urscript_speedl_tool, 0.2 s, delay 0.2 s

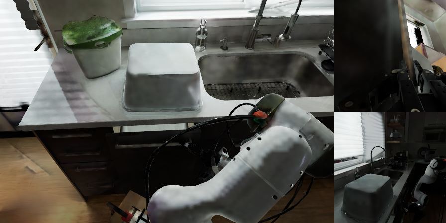R 65 780 539, -87 -27 40, 3 -86 -52, 15. Camera 705, 0 73 68, 100 0 0

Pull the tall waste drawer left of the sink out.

speedl(in_tool([0.127, 0.084, -0.074, -0.01, 0.01, -0.02]), a=5)
rq_move(255)
